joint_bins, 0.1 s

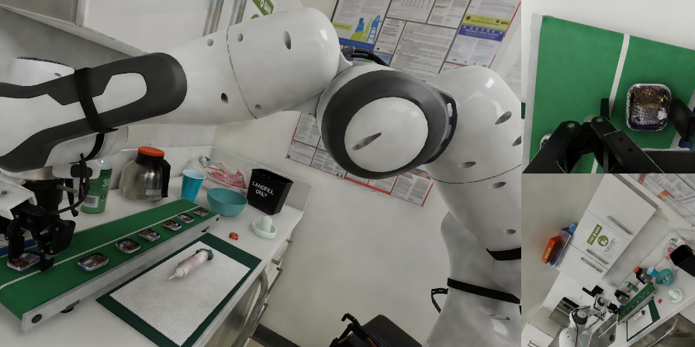R joints 54 55 -18 -69 15 121 85, 558 506 60, -1 -2 -100, 78 63 -2, 60. Camera 35 532 432, 69 -69 -23, -63 -72 29

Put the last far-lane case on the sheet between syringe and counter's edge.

128 129 128 129 128 127 129 57
